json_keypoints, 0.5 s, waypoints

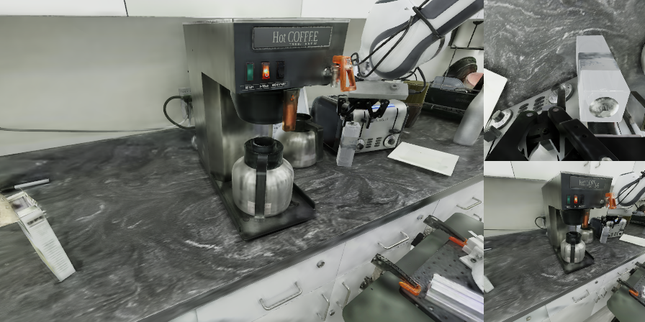R 473 -57 153, 17 -19 -97, 73 69 -1, 66. Camera 43 632 424, 75 -45 -48, -52 -86 -2
{"arm": {"points": [452.3, -34.1, 269.4, 441.6, -86.7, 153.9, 503.7, -28.0, 153.1]}}

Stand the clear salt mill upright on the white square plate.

{"arm": {"points": [462.6, -35.5, 244.9, 455.1, -85.3, 128.9, 513.3, -30.7, 129.1]}}
